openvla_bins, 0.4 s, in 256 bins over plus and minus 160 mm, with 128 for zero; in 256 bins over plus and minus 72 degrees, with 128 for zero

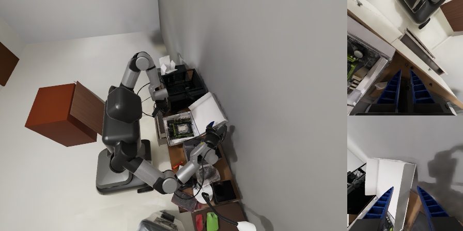R 312 75 1006, 46 -49 74, 75 66 -3, 66. L -89 -27 1262, 5 45 89, -83 -48 29, 23. Camera 1120, 0 -51 -86

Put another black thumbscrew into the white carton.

128 128 128 128 128 128 165 127 128 130 128 128 128 59
